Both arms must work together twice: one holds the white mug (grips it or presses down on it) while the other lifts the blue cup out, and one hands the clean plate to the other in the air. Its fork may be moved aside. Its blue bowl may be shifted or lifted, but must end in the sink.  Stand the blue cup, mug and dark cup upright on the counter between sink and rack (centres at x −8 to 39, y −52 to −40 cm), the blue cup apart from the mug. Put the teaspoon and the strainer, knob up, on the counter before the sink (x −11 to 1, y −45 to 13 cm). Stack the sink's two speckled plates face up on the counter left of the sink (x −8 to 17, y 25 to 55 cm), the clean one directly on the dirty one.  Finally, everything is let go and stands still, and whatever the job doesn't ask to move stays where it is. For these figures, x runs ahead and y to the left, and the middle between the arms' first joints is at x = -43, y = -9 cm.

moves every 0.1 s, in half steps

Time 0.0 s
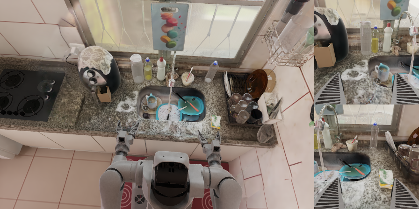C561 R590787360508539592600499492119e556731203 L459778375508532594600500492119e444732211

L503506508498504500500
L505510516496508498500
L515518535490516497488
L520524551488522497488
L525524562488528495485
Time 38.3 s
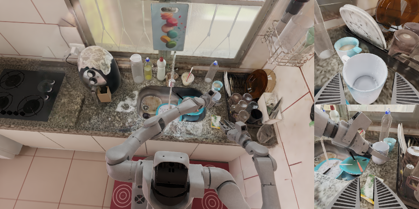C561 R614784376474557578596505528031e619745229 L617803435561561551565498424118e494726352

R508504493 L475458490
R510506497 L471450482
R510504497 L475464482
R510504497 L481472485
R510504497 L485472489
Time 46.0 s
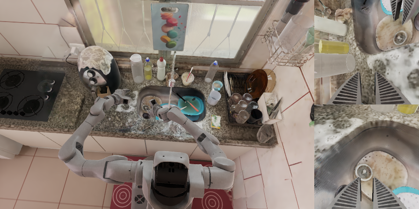C561 R490832427467578553585500553027e572765324 L451801444532569565484572432033e393723310

R489502507 L496512498500502502500
R490502507 L490506503
R490504507500500498500 L492506503500502504500
R489504509 L492504503502502506500e504520496
R489502509 L492502505e504524494
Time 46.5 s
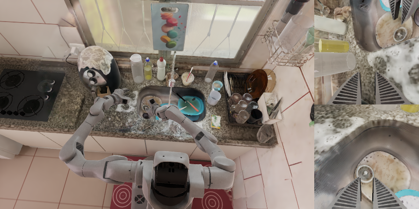C561 R488834428468579552585499553027e569763325 L449801445531568566481572434033e393724309

R492500505 L498512496
R494498502 L498510496
R496498502 L498506498
L498504500
L498504500
hold
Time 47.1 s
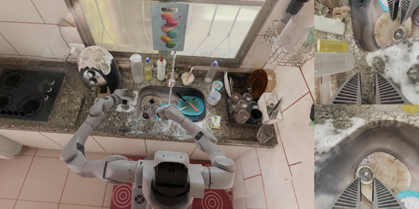C561 R487834429467579553585499553027e568763326 L449802445531569566481572433033e394726309

hold
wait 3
R496510506
R493520513
R484534523500498500495
R478544532500498500495
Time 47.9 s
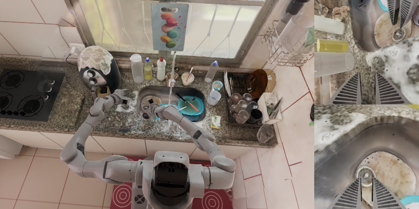C561 R485840432467579552584499554024e566761327 L449802445531569566481572433033e394726309

R479544536
R479540534
R482530527
R486520521
R491508511
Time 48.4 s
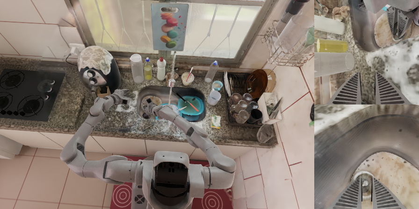C561 R482848438467579552584499554022e556757330 L449802445531569566481572433033e394726309

R494500502
R498500500500500500495
R500500500500500500495
R500500500500500500492
R498500500500500500493
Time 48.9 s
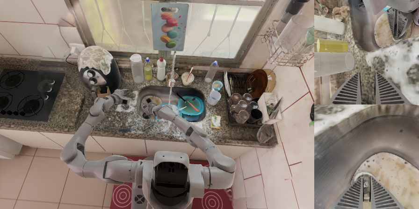C561 R481848439467579552584499554013e556756330 L449802445531569566481572433033e394726309

R500500500500500500494
R500500500500500500495
R500500500500500500495
R502500500500500500495
R502490496500500500506
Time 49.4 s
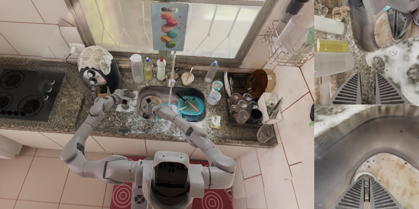C561 R481847439467578553584499554010e556756330 L449802445531569566481572433033e394726309

R503478492
R509454481
R512434473
R514424469
R516426469e517514489
